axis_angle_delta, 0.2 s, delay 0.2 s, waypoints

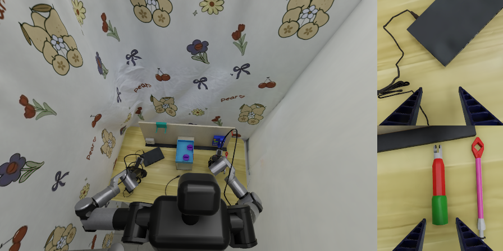R 418 -206 53, 43 -9 -90, -18 -98 1, 43. L 365 343 55, 54 -6 -84, -27 -96 -10, 55. Camera -82 22 1413, 52 -1 -85, 2 -100 2

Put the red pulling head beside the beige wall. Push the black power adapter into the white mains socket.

right position: 0.0 0.1 0.0; rotation: -0.02 1.00 0.05 0.3; gripper: 4.4
left position: -3.6 1.3 -0.1; rotation: -0.11 0.05 0.99 16.9; gripper: 5.4
